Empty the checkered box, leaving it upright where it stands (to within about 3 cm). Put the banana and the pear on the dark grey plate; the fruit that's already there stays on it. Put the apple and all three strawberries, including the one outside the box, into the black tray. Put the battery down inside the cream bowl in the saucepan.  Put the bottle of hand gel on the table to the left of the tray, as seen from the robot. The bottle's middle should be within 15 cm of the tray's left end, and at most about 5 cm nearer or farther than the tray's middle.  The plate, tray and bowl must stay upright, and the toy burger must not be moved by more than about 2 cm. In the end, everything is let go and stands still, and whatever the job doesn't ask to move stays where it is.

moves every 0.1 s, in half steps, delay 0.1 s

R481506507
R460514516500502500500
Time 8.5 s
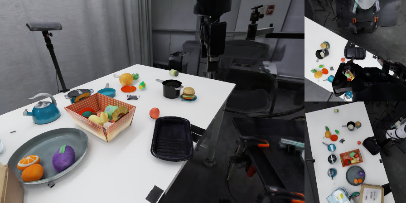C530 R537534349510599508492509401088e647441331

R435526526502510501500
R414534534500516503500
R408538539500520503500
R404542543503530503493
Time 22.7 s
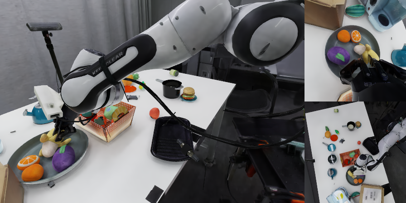C530 R412601359446584490437469571025e556512344

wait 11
R503502503
R503502503
R503502503
hold
hold
hold
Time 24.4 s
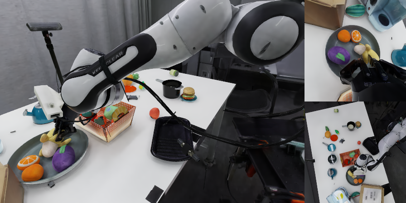C530 R413601359447584490437469571025e556511344

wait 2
R510480504
R519458506
R541428520
R560406531
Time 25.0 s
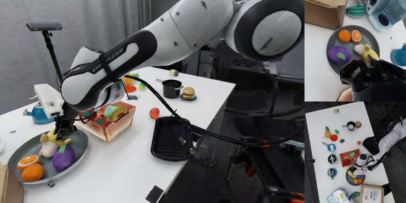C530 R414598360447584490437469571025e557507344

R576410547502504491508
R583422557504506483508
R580444551506508478506
R577462551507510471518
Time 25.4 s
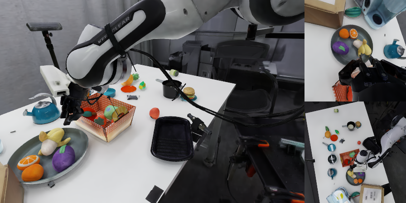C530 R422586367451587493437471572033e561493345

R573476553506512468518
R558486546507512471517
R553492552507512471525
R549498556508512470517
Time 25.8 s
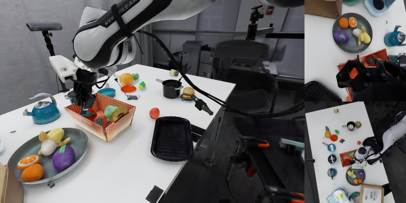C530 R434581377465594498438478576053e564485344

R539500550508510473515
R533500553508510473521
R531502556509510471516
R520506550508508475512
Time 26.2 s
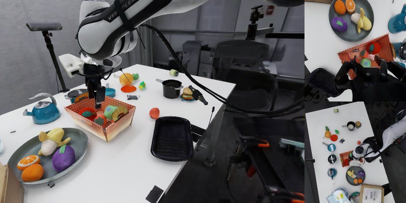C530 R444580386482598504441486580077e565484345

R512516550507506480500
R503526545507504485500
R499532541505502488500
R494532537504500493500
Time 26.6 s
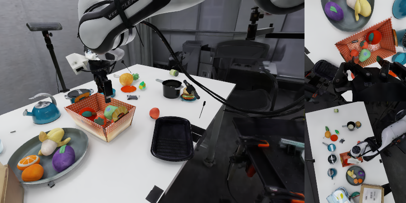C530 R452580395494600507445491583085e564486346

R489528531502498494500
R483520520
R478522510
R475524505
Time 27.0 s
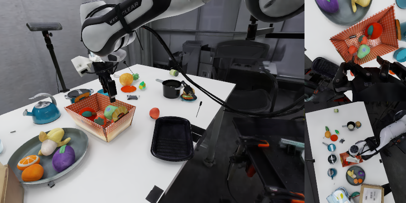C530 R455583400499600509446492584085e563489348

R475528502
R475530505500494503500
R473532506500494503500
R475530507500494503500
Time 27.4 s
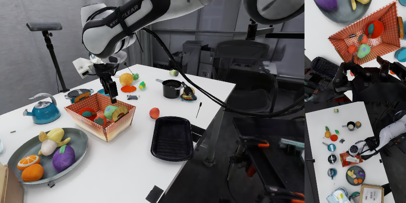C530 R455585400500600509447493584085e563490348

R472526505500494506500
R469520502500494506500
R466516500500492506500
R466514500500492506500
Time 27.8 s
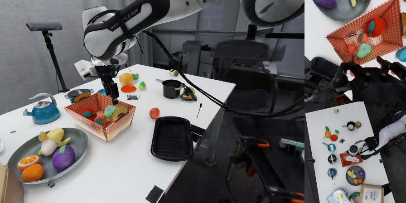C530 R456586401501600509447493584085e562491349

R466514500500492506500
R466514500500492506500
R469512499500494506500
R472508499500494506500
R477500499500494506500
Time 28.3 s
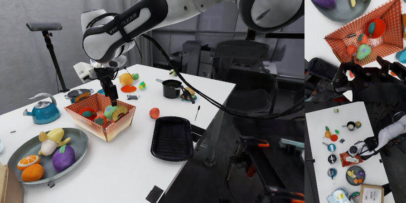C530 R455589401501600509446493584085e561493349

R483494498499496504500
R491490498
R498492499
R503496497
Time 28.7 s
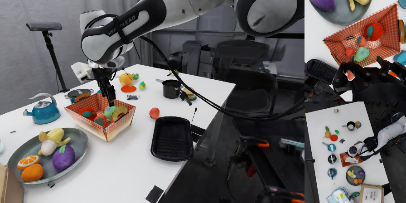C530 R452588402498600509444491583085e561495350

R505500497
R507500495
R505500497
R505500497
R505500497
R505500497
R505500497
R505500497
R505500497
R505498497
R503498497
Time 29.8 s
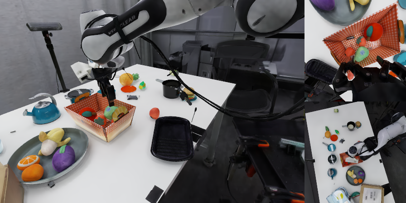C530 R452589402498600509444492583085e561495350

R503496497
R503496497
R503496497
R503496497
R503498497
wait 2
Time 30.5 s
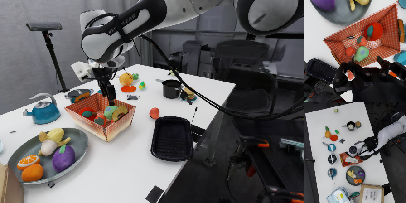C530 R452588401499600509444492583085e561495350

hold
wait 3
R499522504
R498542506
R496544507
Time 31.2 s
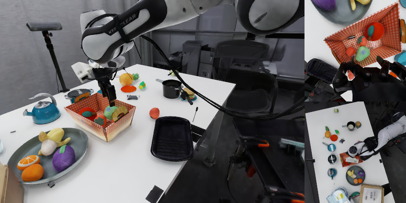C530 R453589401499600508444493583085e561495350

R491554508
R484556510
R482554511
R480550511500500506500
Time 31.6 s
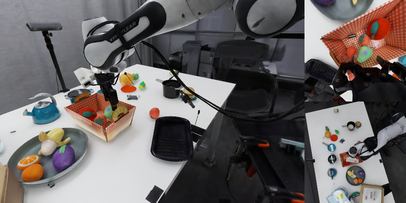C530 R454594401501600508444494583085e560496350

R480538511499500507500
R478532510499500507500
R477528512499500507500
R477530512499500507500
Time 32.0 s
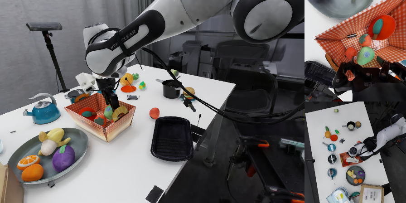C530 R455599401501600509444494583085e560498350

R477532512499500507500
R477534512499500507500
R477530512499500507500
R477524512499500507500
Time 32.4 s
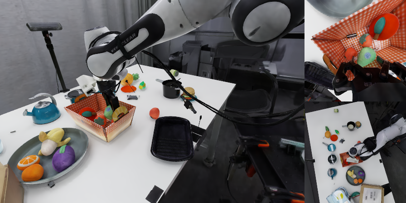C530 R455601401501600509444494583085e559499350

R475518510499500507500
R474516512499500507500
R474514512499500507500
R474514512499500507500
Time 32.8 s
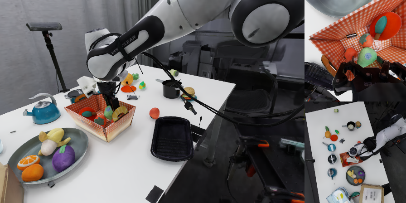C530 R455602401501600509444494583085e559500351

R478512510499500507500
R482508508
R487502502
R493498499
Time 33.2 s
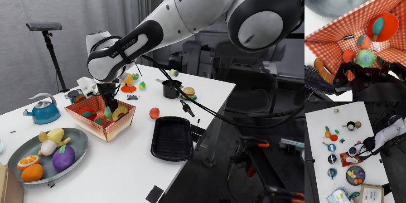C530 R453604403499600508445492583085e559503352

R497496497
R500496497
R504498498
R504498498
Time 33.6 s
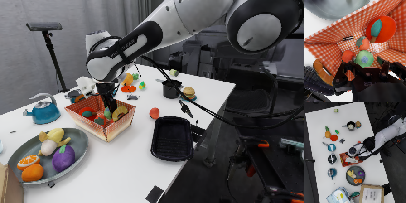C530 R452604403498600508445492583085e559504352

R506500500
R506500500
R506500500
R506500500
R506500500
R506500500
R504500498
R504498498
R504498498
R503496500
R503496500
R501496498
R501496498
R501498498501500498484
R501502498501500498484
R503502500501500498460
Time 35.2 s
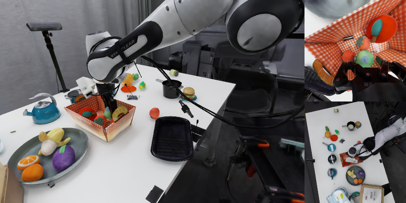C530 R452604403498600508445492583075e559504352

R503504500501500498460
R503504500501500498460
R503504500501500498460
R503504500501500498460
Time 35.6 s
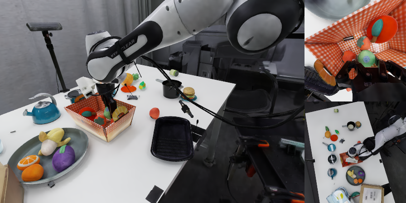C530 R452604403498600508445492583061e559504352

R503504500501500498460
R503504500
R503504500
R502504501
R502504501
R502502501
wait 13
R498482499
R498460496
R492428488
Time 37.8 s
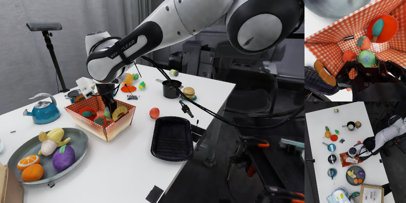C530 R452604403498600508444492583061e559503352

R487398481
R473368464500498506490
R464352447501496508490
R452360424502488513490
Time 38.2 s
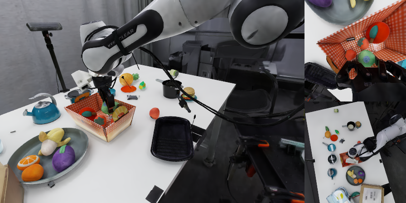C530 R450594400498600509443492582061e559500350

R447374406504482517490
R447406403503480518490
R452434405503480518490
R454452415503480518490
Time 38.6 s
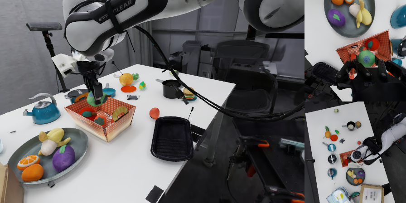C530 R442577387492599510438487577061e561493344

R452468418504478520490
R449474418503476521490
R447478414503476521490
R449496418502476523490
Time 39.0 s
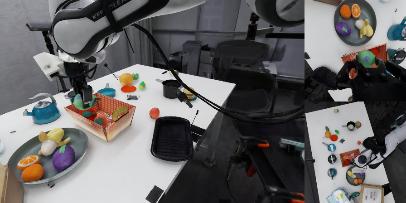C530 R435575374484598512432481571061e561490339

R452514424502476523490
R457526433503478521490
R468548454503482518490
R472564471501484517490
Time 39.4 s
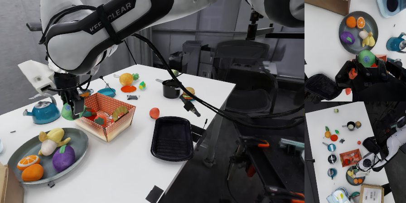C530 R430579363476596511427475564061e561491335

R476578485502486515490
R478582492501490514490
R478574492499492513490
R477562490498494511490
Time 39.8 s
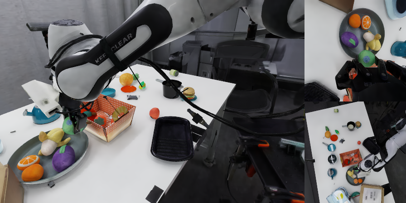C530 R429592361473596512425471560061e559495334

R475536492496496510490
R474524493496496510490
R471514493496496510490
R468512494495498512490
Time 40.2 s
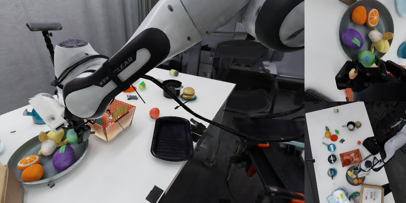C530 R430602360473596512424471559061e557500333

R468508494495498512490
R467506495495498512490
R468506494495498512490
R468508494495498512490
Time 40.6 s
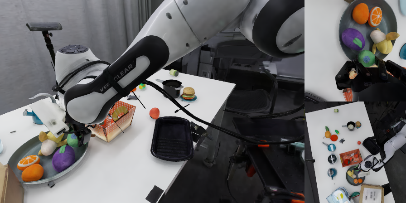C530 R430605360473595512424471558061e557502333

R470510495494498510490
R471512493494498510490
R473510495494500510490
R474508496494500510490
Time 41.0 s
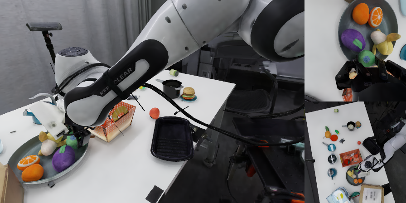C530 R429606359472595512424470558060e557503333

R476506497495500509490
R479504497495500509490
R479502497495500509516
R480502499493500508516
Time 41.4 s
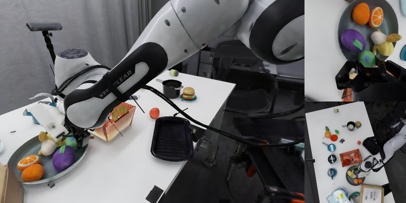C530 R428607359472595512424470558060e556505334

R482500500493500508516
R484496500495500506509
R487490499
R491488495
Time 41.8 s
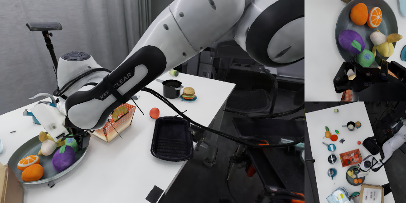C530 R427608360469595511425469559076e556506335

R495490493
R500496494
R504500498
R506502500
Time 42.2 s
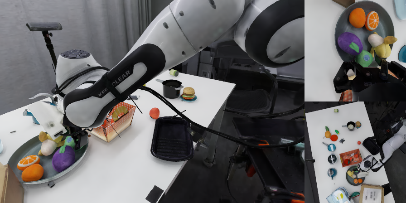C530 R425607359468594510425469559076e556506335

R506502500
R506502500
R506502500
R506502500
R506502500
R506500500
R506500500
R503500500
R503498500
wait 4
R503498500
R503498503
R503498503
R503498503
hold
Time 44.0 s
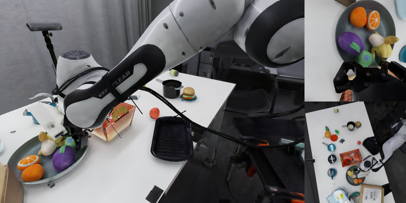C530 R425607359468594510425469558076e556506335

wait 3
R505476497
R510454498
R520418501
R530392508
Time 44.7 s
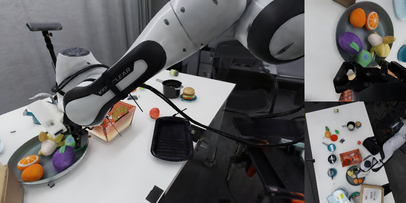C530 R426604359468594510425469558076e557503335

R540382530495508503500
R549382548489514509500
R551410566484522512500
R548436579481526518500
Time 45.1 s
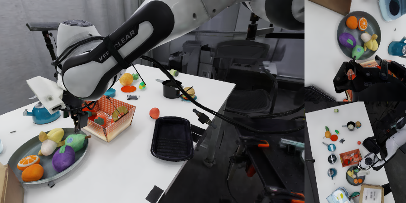C530 R429587363467594509429469563076e561491335

R536464568484522518500
R528486572484522521507
R519496572483524522507
R508500560486520522500
